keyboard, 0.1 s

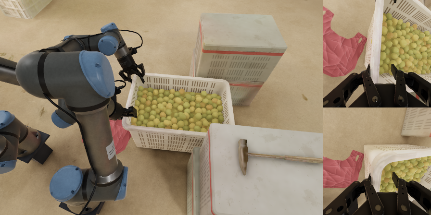R -126 789 717, 38 88 -29, 92 -40 -1, 57. L -150 784 494, 38 87 30, 92 -40 0, 57. Camera 1073, 0 82 57, 100 0 0

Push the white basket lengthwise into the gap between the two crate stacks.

R> a1 x1 L> a2 f1 x1
